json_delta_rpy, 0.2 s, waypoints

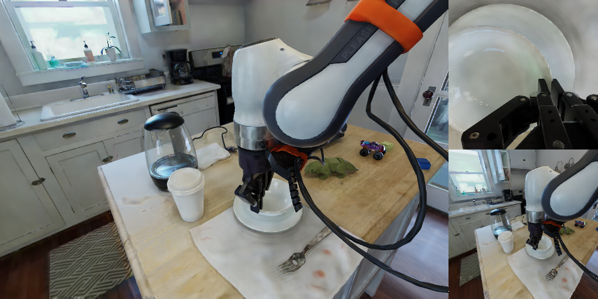R 569 199 53, 0 0 -100, -22 98 0, 9. Camera 297 481 413, 71 -53 -47, -62 -78 -7

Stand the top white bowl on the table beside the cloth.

{"arm": {"position": {"x": -0.8, "y": -1.3, "z": 9.3}, "rotation": {"roll": 0.3, "pitch": 0.4, "yaw": 0.0}, "grip": 0.00}}
